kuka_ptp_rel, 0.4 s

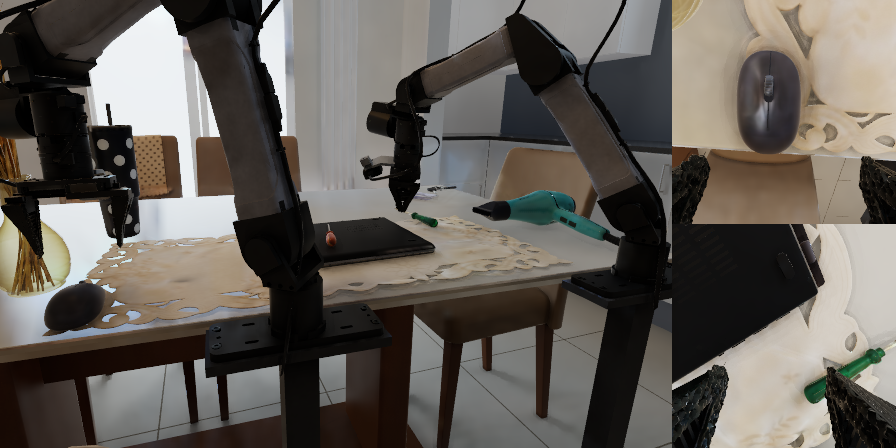R joints 30 125 104 -59 9 -35, 414 -65 79, 22 -6 -97, 87 -44 22, 64. L joints 54 104 81 -70 -3 49, 179 535 101, -8 -2 -100, 8 -100 1, 94. Camera -423 351 268, 92 -28 -26, -29 -96 0

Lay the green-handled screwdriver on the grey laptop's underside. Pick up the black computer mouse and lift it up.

R: PTP_REL {A1 -8.25, A2 1.26, A3 0.93, A4 0.26, A5 -2.82, A6 22.15}
R: GRIP(64.3)
L: PTP_REL {A1 0.00, A2 0.00, A3 -0.01, A4 0.05, A5 0.00, A6 0.00}
L: GRIP(93.8)
